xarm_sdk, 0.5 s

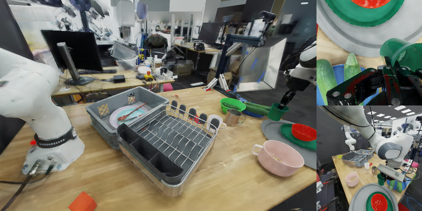R 558 -262 129, -7 20 -98, -31 93 21, 6. Camera 193 573 520, 80 -25 -55, -28 -96 2
arm.set_servo_cartesian([557.8, -262.4, 128.8, 167.7, -0.3, -161.4])
arm.set_gripper_position(61)

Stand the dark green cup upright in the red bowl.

arm.set_servo_cartesian([477.6, -316.2, 141.0, 167.6, -1.2, -160.8])
arm.set_gripper_position(2)
